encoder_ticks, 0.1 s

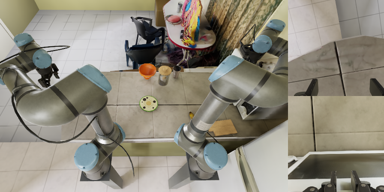R joints 47 -75 84 -99 -91 -133, 528 -618 262, 0 1 -100, 100 -1 0, 26. L joints -42 -92 -102 -78 90 -33, 430 581 242, 0 0 -100, 99 -17 0, 79. Camera -191 47 997, 57 -2 -82, -1 -100 1
2582,1199,2999,922,1012,540,26,1567,997,892,1166,3072,1677,79

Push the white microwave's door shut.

2581,1203,2992,927,1007,530,26,1567,997,892,1166,3072,1677,80
